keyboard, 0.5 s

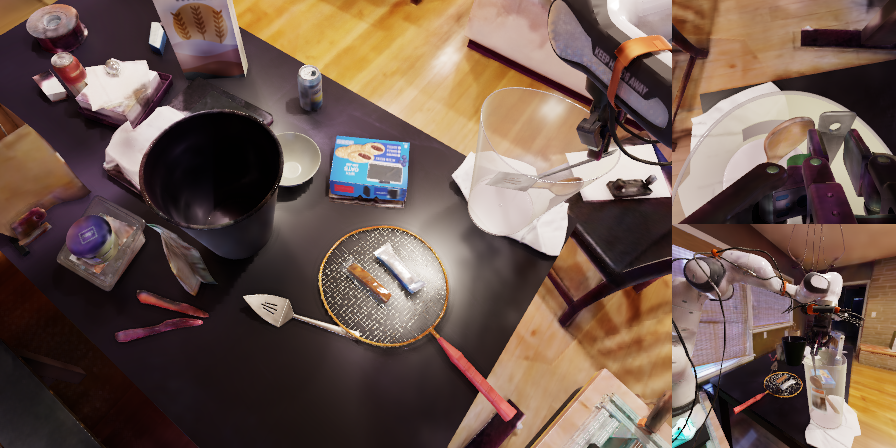R 439 581 438, 24 93 -28, -74 -1 -67, 17. Camera 959, 0 89 46, 100 0 0

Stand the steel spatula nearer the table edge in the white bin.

> a7 f51 w10 k4 l4 x17
